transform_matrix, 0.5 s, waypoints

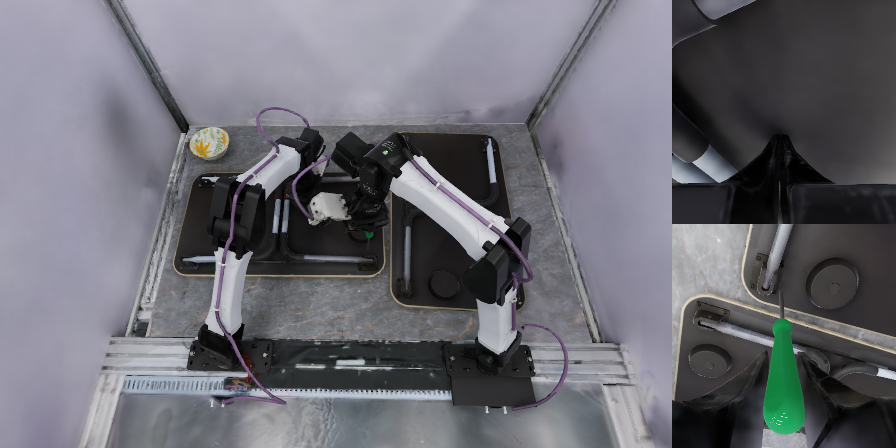R 261 -19 207, -7 27 -96, 95 33 3, 21. L 414 156 23, 10 -3 -99, -35 -94 -1, 0. Camera -134 17 944, 47 4 -88, 2 -100 -3
right matrix: -0.320 0.945 -0.066 0.261 0.907 0.326 0.267 -0.019 0.274 0.026 -0.961 0.207; gripper: 0.021
left matrix: 0.932 -0.350 0.097 0.414 -0.349 -0.937 -0.026 0.156 0.100 -0.010 -0.995 0.023; gripper: 0.000

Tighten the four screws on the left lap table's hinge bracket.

right matrix: -0.860 0.487 -0.156 0.253 0.463 0.871 0.166 -0.014 0.216 0.070 -0.974 0.203; gripper: 0.000
left matrix: 0.933 -0.350 0.080 0.414 -0.350 -0.937 -0.024 0.156 0.083 -0.006 -0.997 0.000
